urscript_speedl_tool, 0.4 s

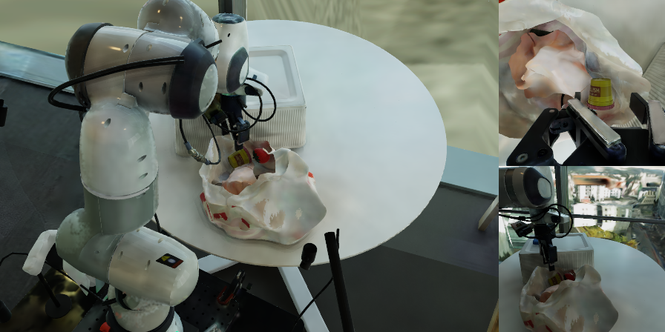R -36 1046 945, 2 99 -13, -50 12 86, 63. Camera 1200, 1 77 63, 100 -1 0

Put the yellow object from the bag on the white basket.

speedl(in_tool([0.001, 0.000, 0.009, 0.00, 0.00, 0.00]), a=5)
rq_move(63)
